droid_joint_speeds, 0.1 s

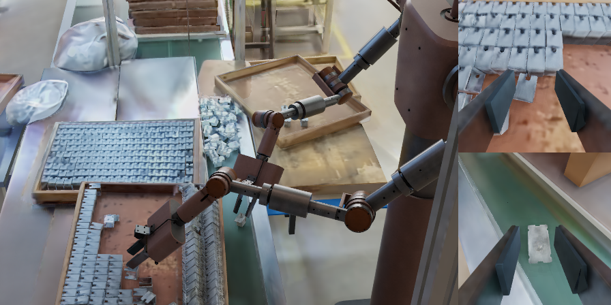R joints 131 -92 -126 -61 45 53 -31, 550 49 28, 41 63 -66, 84 -54 0, 32. L joints -138 -90 119 -50 0 53 -29, 847 335 150, 72 2 -70, 2 -100 -1, 38. Camera 705 1507 1312, -6 -80 -59, -100 8 0

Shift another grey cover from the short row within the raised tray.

[0.00, 0.00, 0.00, 0.00, 0.00, 0.00, 0.00, 0.60, 0.80, 0.30, 0.02, -1.41, 0.28, 0.31, -0.12, 0.28]
